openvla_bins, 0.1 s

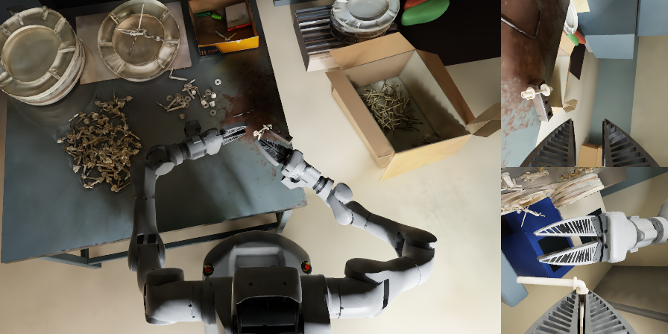R 31 -88 1236, -82 -57 -4, -43 66 -62, 5. L -28 -142 1319, 81 -35 48, 25 -53 -81, 33. Camera 1389, 0 -34 -94

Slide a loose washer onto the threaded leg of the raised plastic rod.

128 127 131 116 122 127 0 120 123 134 133 116 132 73
